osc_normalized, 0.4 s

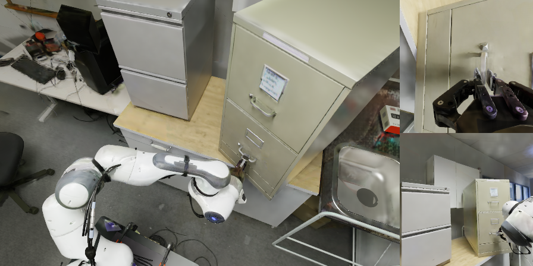R 633 -314 221, 95 -5 -32, 31 -14 94, 11. Camera 98 -350 1105, 52 25 -81, 43 -90 -1

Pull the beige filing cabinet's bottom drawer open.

[-0.274, 0.130, -0.003, 0.085, 0.078, 0.062, 0.99]
